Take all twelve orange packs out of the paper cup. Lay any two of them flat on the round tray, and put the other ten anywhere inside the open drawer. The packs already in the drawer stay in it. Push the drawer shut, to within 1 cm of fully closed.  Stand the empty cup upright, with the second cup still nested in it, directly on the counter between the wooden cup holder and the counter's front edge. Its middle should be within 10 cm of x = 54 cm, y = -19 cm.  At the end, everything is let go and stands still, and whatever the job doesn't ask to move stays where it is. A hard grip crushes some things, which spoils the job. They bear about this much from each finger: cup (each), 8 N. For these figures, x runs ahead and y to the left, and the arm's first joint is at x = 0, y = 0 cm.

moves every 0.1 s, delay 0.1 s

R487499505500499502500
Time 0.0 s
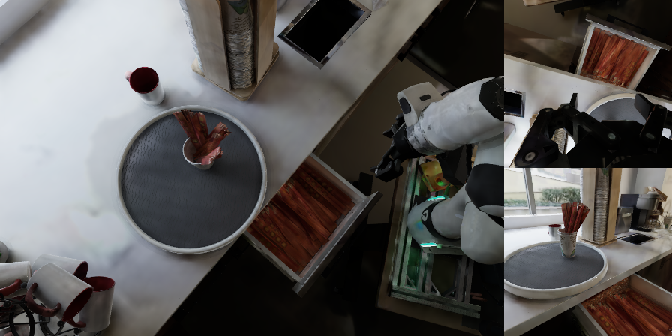C576 R572703309482598506460498408085e694659264

R473498509500498505500
R460498514500497507488
R452498516499496508488
R448497516498496508490
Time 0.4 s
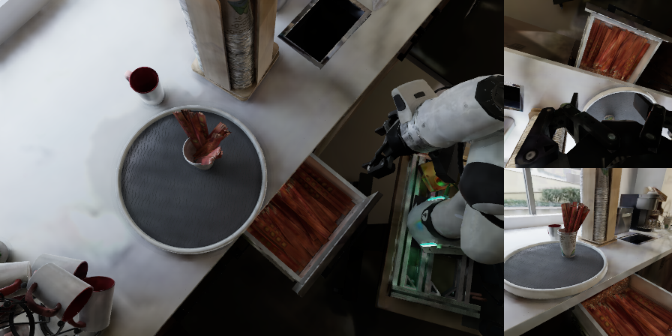C576 R564703312476597508461497408073e691656265

R460496511498496506500
R459494511498496507493
R456492512498496508493
R451491514498495509495
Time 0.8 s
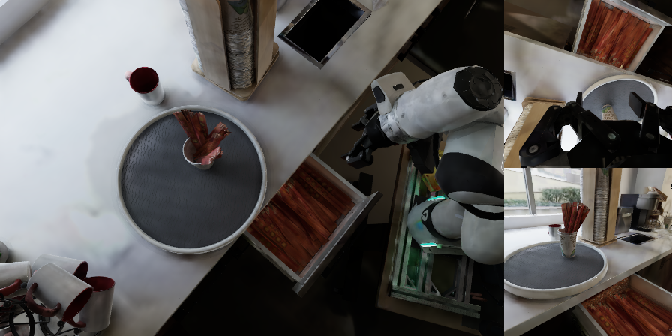C576 R554703316470595507463495407068e685652269

R460493511498496507500
R458494512498496507493
R455493512498496507493
R450493514498495509492
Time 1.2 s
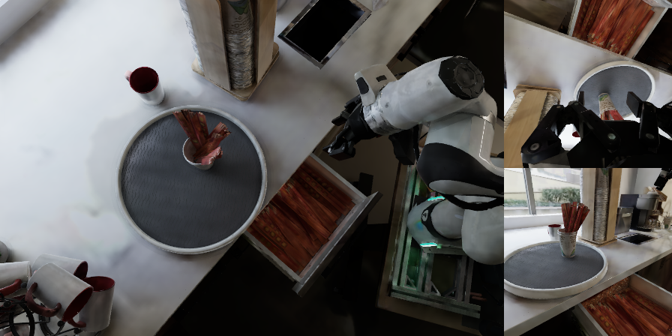C576 R543702319463593506466492406062e679648272

R459494511499496507500
R457494513499496507492
R454493514499496508492
R449492515499495509493
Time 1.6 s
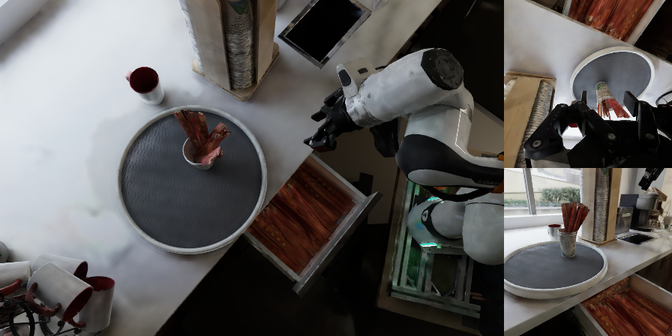C576 R532702323456590504469489406054e672645276

R459494513499496507500
R457494513499496507493
R454493514499496508493
R449492516499495509494
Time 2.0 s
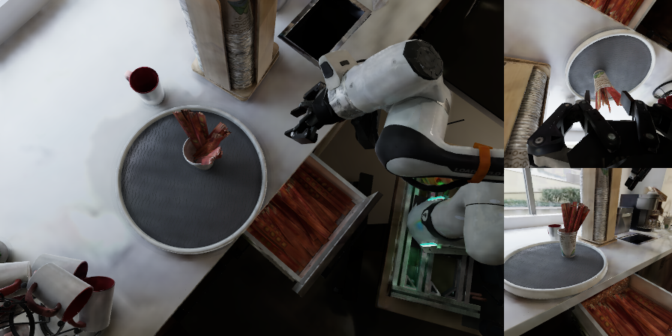C576 R521701326450587503472487405046e664642280

R458493514499496507500
R457494515500496507493
R453493516500496508493
R448492517500496509494
